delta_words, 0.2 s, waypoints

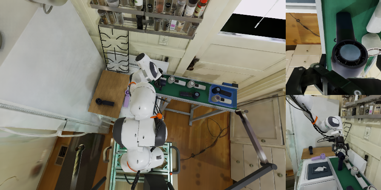R 146 949 422, 50 86 -12, 22 0 97, 86. Camera 1152, -1 95 31, 100 1 0

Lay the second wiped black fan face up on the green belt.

R right 6 down 2 near 6 tipnear 1 tipright 2 open 1
